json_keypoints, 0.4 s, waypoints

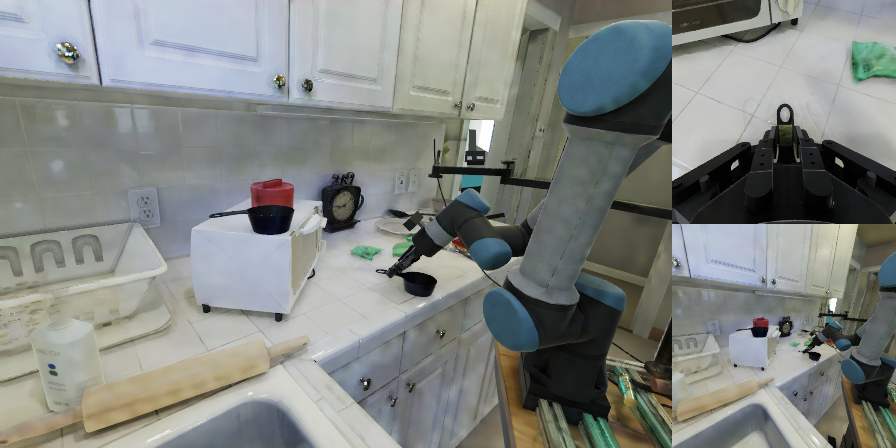R 412 -104 47, 62 -2 -78, -3 -100 0, 19. Camera 232 743 440, 38 -88 -30, -91 -41 5
{"arm": {"points": [337.6, -101.9, 140.9, 412.5, -84.4, 46.7, 411.5, -123.3, 46.7]}}

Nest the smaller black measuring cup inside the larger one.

{"arm": {"points": [350.6, -84.4, 221.6, 424.5, -72.3, 127.3, 425.0, -92.3, 127.3]}}
